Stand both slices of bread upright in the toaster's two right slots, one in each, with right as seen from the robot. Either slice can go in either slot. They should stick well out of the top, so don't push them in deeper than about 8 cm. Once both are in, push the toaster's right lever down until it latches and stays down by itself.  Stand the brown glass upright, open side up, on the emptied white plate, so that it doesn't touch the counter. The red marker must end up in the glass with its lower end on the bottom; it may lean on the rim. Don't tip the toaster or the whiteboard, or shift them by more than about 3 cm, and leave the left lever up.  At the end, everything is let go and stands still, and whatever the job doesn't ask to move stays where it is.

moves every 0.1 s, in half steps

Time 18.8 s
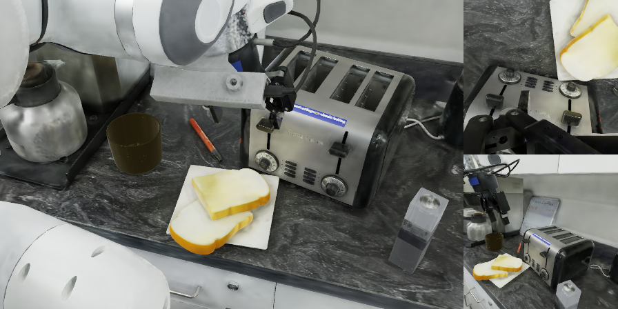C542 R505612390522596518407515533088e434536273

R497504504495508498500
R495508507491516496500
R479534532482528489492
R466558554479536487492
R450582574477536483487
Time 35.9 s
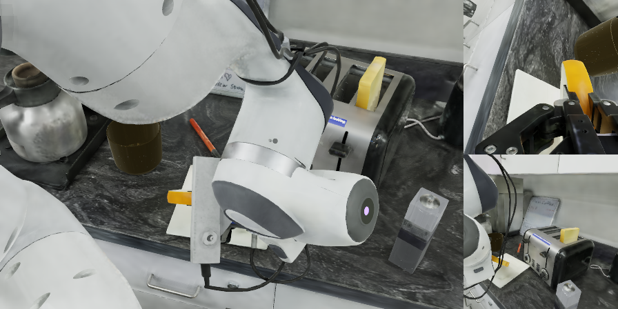C542 R482644387442558557502431572012e449520308

R495458516501500502488
R498488505500500500488
R497494504
R498496501
hold
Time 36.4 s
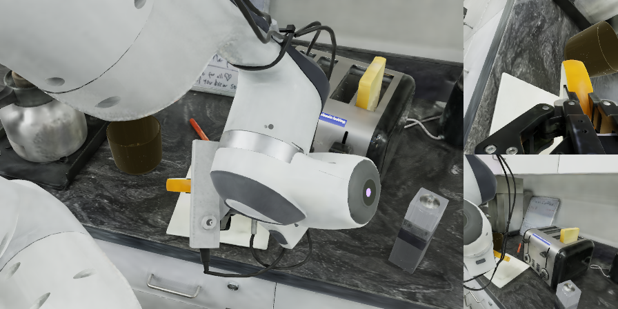C542 R482641388441557557502431572012e445521305

hold
hold
hold
hold
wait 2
R503482501502506508490
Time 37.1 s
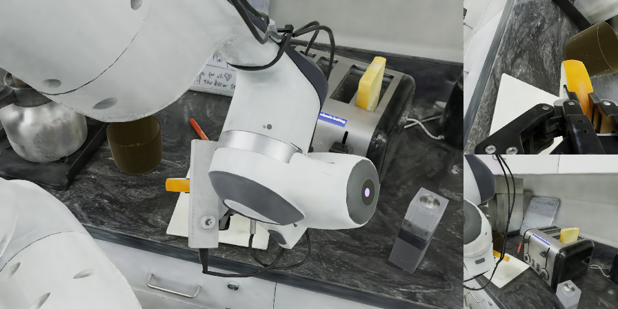C542 R482641388441557558504431572013e444521304

R505462504507512517490
R521420513513526527490
R535394522512536537490
R549380534508540539490
R557384541504540537490
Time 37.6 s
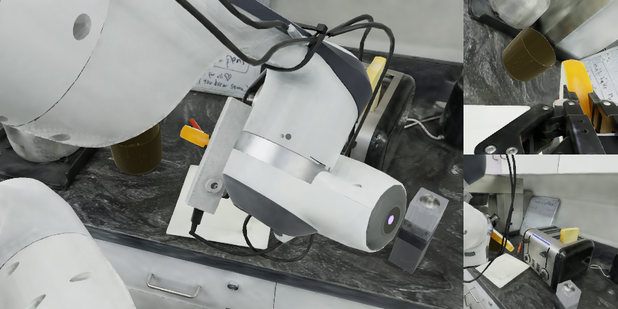C542 R490618394448536577543433560013e438524299

R568396552501540534490
R571400554498540533490
R580410561494542531490
R582414564493542529490
R586422569493544529490
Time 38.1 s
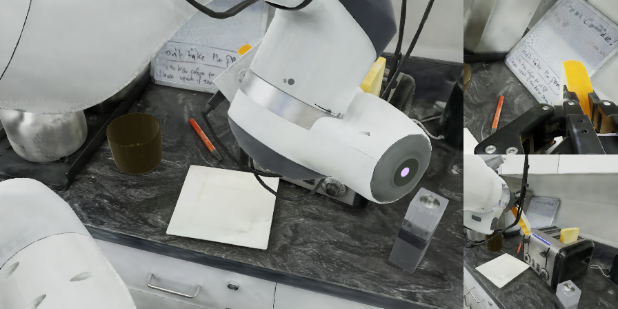C542 R509595407469527591577451541013e433525296

R590430571493544529490
R598442576491546528490
R600450581491548528490
R605464586491552528490
R604476588491552528490
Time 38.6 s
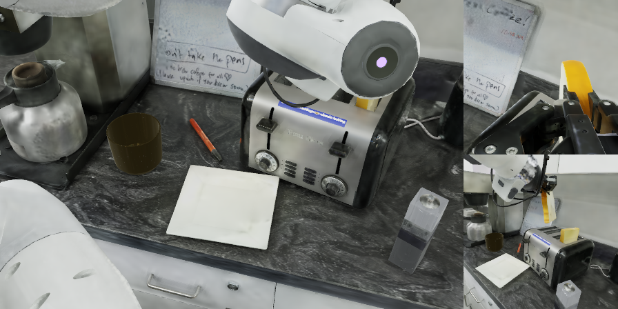C542 R536580427507531595598479499013e439522305

R602500585488554527490
R598518581488556527490
R573542560489552525490
R550554545490546519490
R527548519493532513490
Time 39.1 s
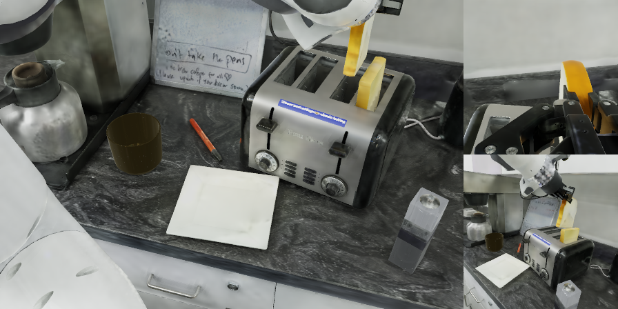C542 R555588442539545580590499457013e452520323

R513534511497518506490
R505512502501506502490
R504506500
R504502503
R504502503
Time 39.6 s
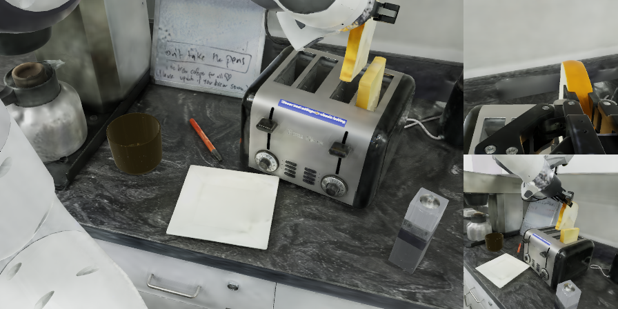C542 R556590443543546578588500452013e455520326

R504504503
R504504503
hold
hold
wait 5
R500506500
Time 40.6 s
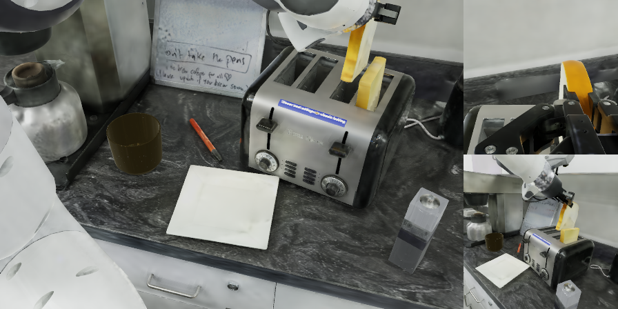C542 R556591443543546578588500452013e455520327

R500512500
R500532500
R501548502
R501560502
R503558501
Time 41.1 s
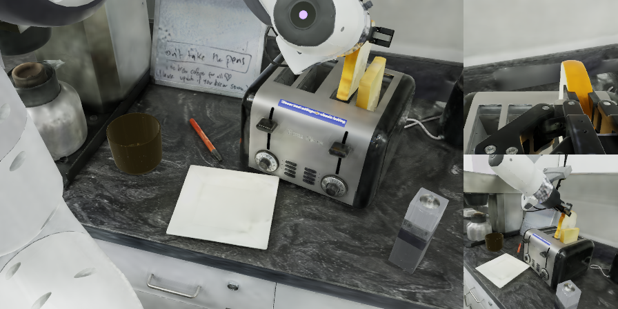C542 R556601443542547578588500452013e458521329

R501554502
R500556500
R500546500
R502534499
R501518502
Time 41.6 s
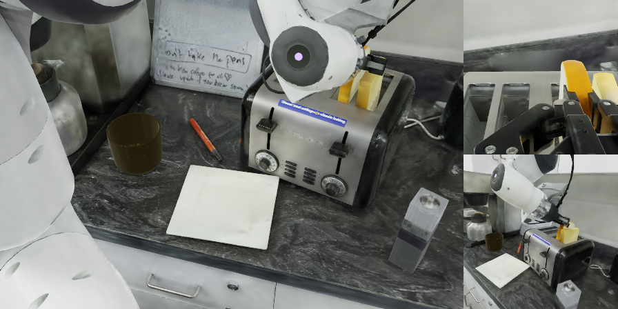C542 R556613443542547578588500452013e463522333

R498514501
R500508500500500500540
R502502499502500499540
R502498499502500499539
R500500500500500500530
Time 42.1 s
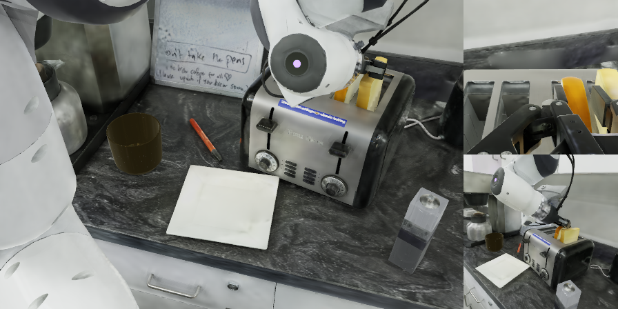C542 R556615443543546578588500452034e464522334

R499500498500500500522
R499500498500500500513
hold
hold
hold
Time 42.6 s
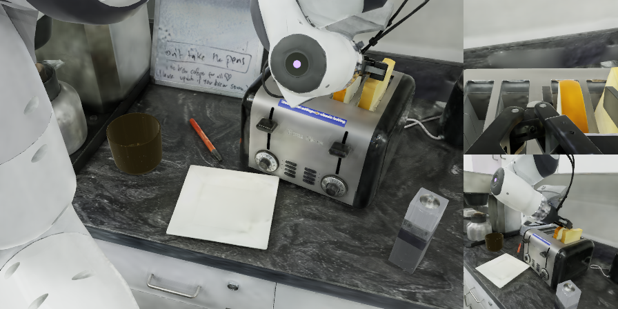C542 R556615443543546578588500452052e464522334

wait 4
R493492488
R486484476
R475474459499498498500
R472472454498496497500
R476478456494482481500
